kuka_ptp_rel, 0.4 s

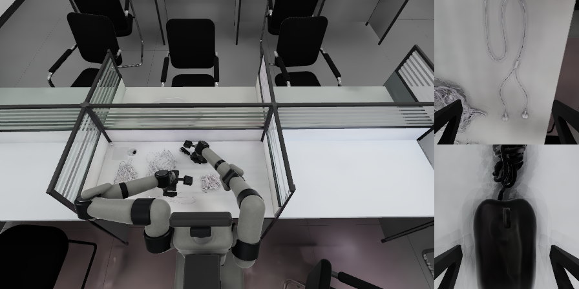R joints -40 -13 -41 -46 -20 49 -46, 562 55 25, 16 23 -96, 91 -41 6, 84. L joints -55 74 -75 -142 -6 57 -57, 299 174 146, -1 -1 -100, -100 2 1, 89. Camera -199 -37 1302, 55 -2 -83, -2 -100 1

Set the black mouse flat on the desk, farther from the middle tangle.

R: PTP_REL {A1 0.08, A2 -0.10, A3 0.13, A4 0.16, A5 0.00, A6 0.02, A7 0.32}
R: GRIP(65.6)
